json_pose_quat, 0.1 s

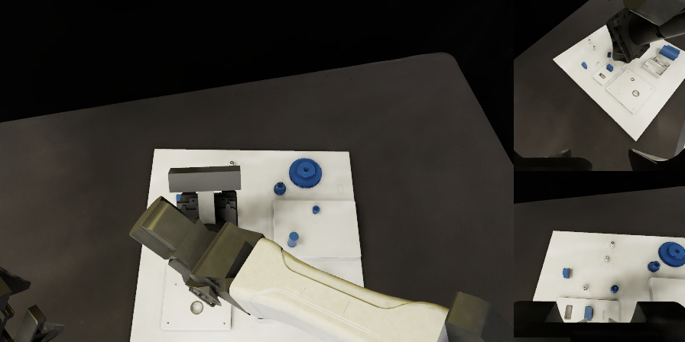R 375 14 81, 69 -14 -71, -19 -98 0, 28. L 298 252 170, 38 -62 -69, -86 -52 0, 74. Camera 141 20 744, 44 -14 -89, -25 -97 3
{"right": {"position": [0.375, 0.014, 0.081], "rotation": [0.037, 0.920, -0.090, 0.379], "gripper": 0.028}, "left": {"position": [0.298, 0.252, 0.170], "rotation": [0.196, 0.800, -0.450, 0.345], "gripper": 0.074}}

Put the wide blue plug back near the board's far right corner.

{"right": {"position": [0.375, 0.027, 0.078], "rotation": [0.054, 0.916, -0.111, 0.383], "gripper": 0.027}}
